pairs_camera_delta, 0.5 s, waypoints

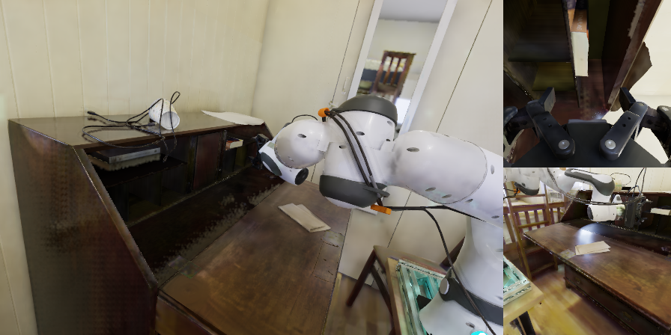R -1 -91 1112, -51 -36 78, 16 -93 -32, 87. Camera 428, 17 -93 -32

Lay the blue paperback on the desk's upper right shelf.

position x=+1 y=-2 z=-5 rotation rx=-0.3 ry=-0.4 rz=+0.5 grip=+1
